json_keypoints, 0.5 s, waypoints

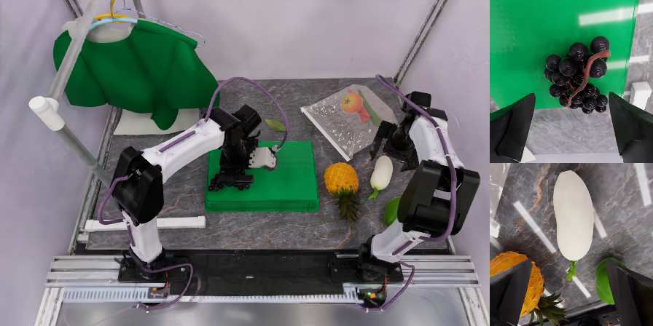R 302 -400 114, 24 -15 -96, -47 -88 2, 84. L 269 75 118, -1 -18 -98, -99 11 -1, 84. Camera -178 10 942, 50 3 -87, 1 -100 -3
{"right": {"points": [273.5, -381.8, 229.2, 326.4, -353.6, 112.8, 277.7, -445.7, 115.1]}, "left": {"points": [270.2, 97.6, 236.4, 218.0, 81.1, 117.7, 320.9, 69.8, 119.2]}}

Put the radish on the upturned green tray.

{"right": {"points": [270.3, -380.7, 225.0, 321.0, -349.8, 108.5, 273.3, -442.0, 109.5]}, "left": {"points": [211.3, 181.2, 342.2, 199.8, 111.0, 232.4, 291.2, 160.4, 240.7]}}
